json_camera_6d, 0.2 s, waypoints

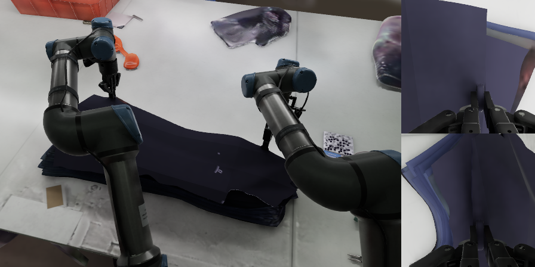R 243 49 1065, -20 95 26, -35 18 -92, 9. L -386 -169 1239, -8 78 63, 32 -58 75, 9. Camera 1007, 0 -62 -79
{"right": {"position": [0.243, 0.049, 1.065], "rotation": [0.916, 0.271, -0.294, -0.348, 0.179, -0.920], "gripper": 0.009}, "left": {"position": [-0.386, -0.169, 1.239], "rotation": [-0.944, -0.257, 0.205, 0.320, -0.576, 0.752], "gripper": 0.009}}

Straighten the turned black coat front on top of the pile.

{"right": {"position": [0.245, 0.052, 1.076], "rotation": [0.916, 0.272, -0.295, -0.350, 0.180, -0.919], "gripper": 0.000}, "left": {"position": [-0.384, -0.166, 1.252], "rotation": [-0.945, -0.257, 0.204, 0.319, -0.580, 0.750], "gripper": 0.000}}
